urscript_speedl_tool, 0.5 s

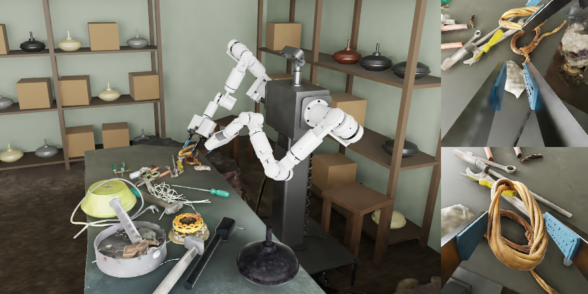R -166 751 2035, -48 79 -38, -65 -3 76, 68. L -70 723 1909, -56 69 47, 64 -1 77, 20. Camera 821, 0 34 94, 100 0 0

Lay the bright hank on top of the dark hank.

speedl(in_tool([-0.024, -0.010, -0.002, -0.03, 0.00, 0.04]), a=5) # right
rq_move(132) # right
speedl(in_tool([0.000, 0.000, 0.000, 0.00, 0.00, 0.00]), a=5) # left
rq_move(200) # left
